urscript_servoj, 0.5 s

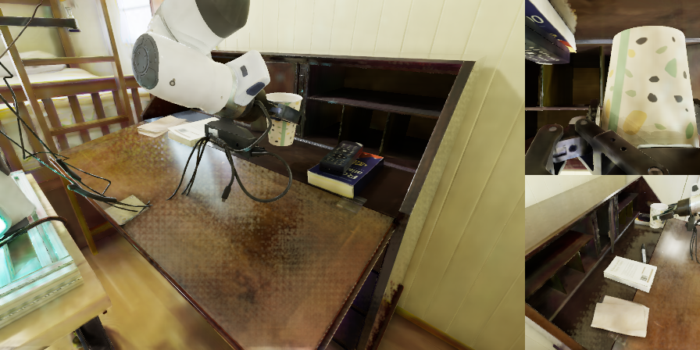R joints 15 21 -52 -137 132 125 -144, 552 -292 116, 91 -2 -41, 2 100 0, 79. Camera 67 -669 284, 65 60 -47, 68 -73 0
servoj([0.2621, 0.3594, -0.9066, -2.3978, 2.3115, 2.1895, -2.5098])
rq_move(15)

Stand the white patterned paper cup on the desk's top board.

servoj([0.3301, 0.1253, -0.9738, -2.3955, 2.0620, 2.3366, -2.4240])
rq_move(16)
